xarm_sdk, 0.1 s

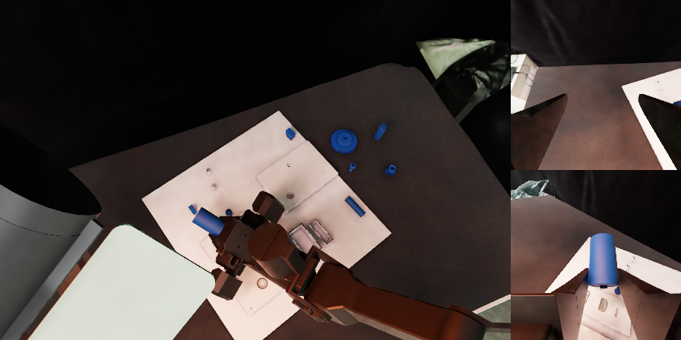R 349 -7 112, 74 48 -47, 60 -78 15, 30. L 354 242 279, 74 -2 -67, -4 -100 -1, 86. Camera 151 -6 778, 39 -14 -91, -36 -93 -1
right.set_servo_cartesian([348.7, -6.8, 111.9, 161.8, -60.2, 53.6])
right.set_gripper_position(295)
left.set_servo_cartesian([354.0, 242.0, 279.1, -179.2, -47.8, -2.8])
left.set_gripper_position(850)

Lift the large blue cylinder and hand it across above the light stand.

right.set_servo_cartesian([336.6, 37.3, 124.0, 160.4, -63.6, 57.7])
right.set_gripper_position(226)
left.set_servo_cartesian([353.9, 242.0, 279.2, -179.2, -47.8, -2.9])
